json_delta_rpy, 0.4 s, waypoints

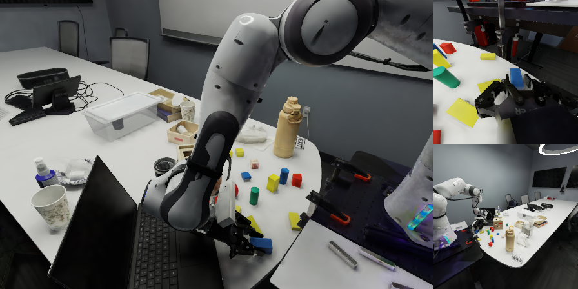R 283 204 24, -69 -52 -51, -60 80 0, 47. Camera 120 598 609, 54 -65 -54, -76 -65 2

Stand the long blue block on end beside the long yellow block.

{"arm": {"position": {"x": 0.8, "y": -1.9, "z": 1.0}, "rotation": {"roll": 0.0, "pitch": 0.2, "yaw": 0.5}, "grip": 0.54}}
